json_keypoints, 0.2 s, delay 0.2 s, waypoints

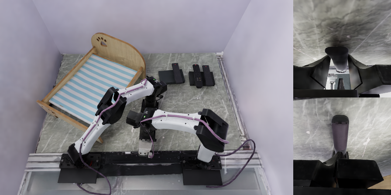R 147 -31 69, 0 1 -100, 5 100 1, 0. L 231 -37 18, -24 3 -97, -12 -99 0, 41. Camera -168 -15 958, 50 -1 -86, 1 -100 2
{"right": {"points": [146.8, -32.2, 188.6, 146.3, -40.6, 68.5, 147.2, -20.6, 68.8]}, "left": {"points": [259.4, -40.5, 134.1, 227.1, -67.2, 17.5, 234.5, -6.2, 17.7]}}

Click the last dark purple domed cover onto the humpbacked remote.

{"right": {"points": [145.7, -32.0, 178.4, 145.3, -42.7, 58.4, 146.4, -22.2, 58.3]}, "left": {"points": [259.0, -40.2, 134.1, 229.6, -46.6, 17.6, 232.1, -26.7, 17.6]}}
